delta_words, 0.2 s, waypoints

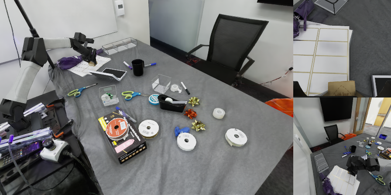R -456 542 1023, 22 76 62, 94 0 -34, 50. Camera 608, -4 67 74, 100 5 0

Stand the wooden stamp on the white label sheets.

R left 57 down 8 away 35 tipaway 1 cw 2 close 5
